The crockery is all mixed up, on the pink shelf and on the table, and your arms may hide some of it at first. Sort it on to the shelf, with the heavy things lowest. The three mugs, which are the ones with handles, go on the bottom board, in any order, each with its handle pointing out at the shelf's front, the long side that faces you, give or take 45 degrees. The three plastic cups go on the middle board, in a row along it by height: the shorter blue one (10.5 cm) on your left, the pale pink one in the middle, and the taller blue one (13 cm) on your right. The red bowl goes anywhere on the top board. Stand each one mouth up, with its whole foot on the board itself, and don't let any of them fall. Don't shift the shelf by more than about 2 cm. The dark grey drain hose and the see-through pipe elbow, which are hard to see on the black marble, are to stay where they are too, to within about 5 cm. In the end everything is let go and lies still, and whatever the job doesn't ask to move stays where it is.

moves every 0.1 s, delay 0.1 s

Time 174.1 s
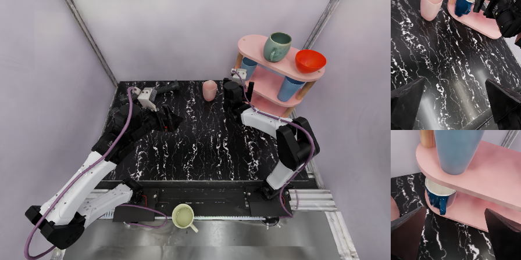C559 R558655408537515592593485465085 L481632351556530577581458458088

R476497468494480504494
R475497466495481504494
R477499465494482504500
R476497461495481505495
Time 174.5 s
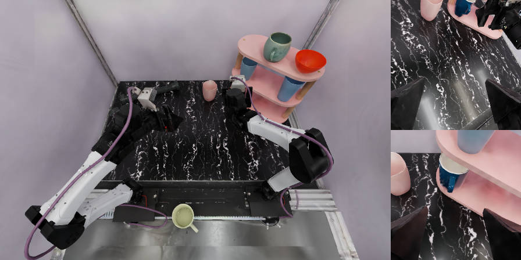C559 R553658398520525595597482485080 L481632351556530577581458458088

R475495461495481506495
R476499460495482505500
R474500458494482505494
R474500457493482505494
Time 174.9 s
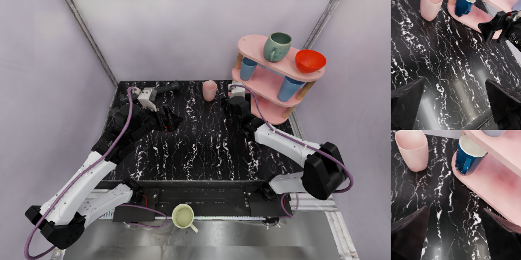C559 R548659387503532595598483503074 L481632351556530577581458458088

R475501456493483505500
R475502454493483505493
R475503453492483505493
R475504453492483504495
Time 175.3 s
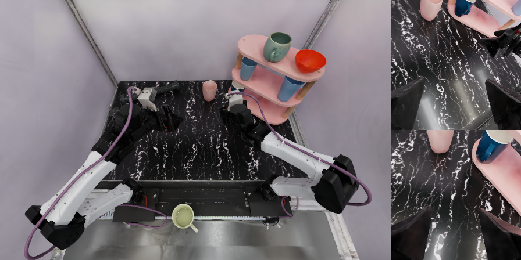C559 R541661374486539591596484522066 L481632351556530577581458458088

R482502466494488504500
R483503465494489504492
R482504463493489504492
R478504456492486504494
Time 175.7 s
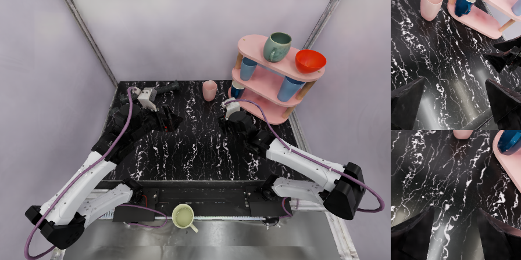C559 R536663363474546585592486536059 L481632351556530577581458458088

R482500464494489504500
R483501464494489503494
R482503462493489503494
R479504456492487502495
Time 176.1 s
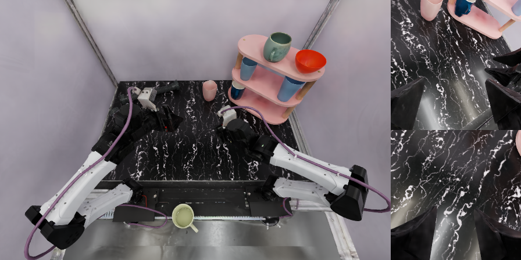C559 R530665352463551578587489549052 L481632351556530577581458458088

R483501463493490503500
R483500464493490503494
R482499463493490503494
R477498458492488503495
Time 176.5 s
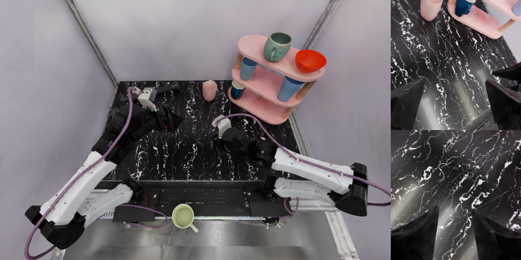C559 R525669340455558568579490560047 L481632351556530577581458458088

R480495465494490503500
R479493466494491503495
R476492466494491503495
R471493460493489502500
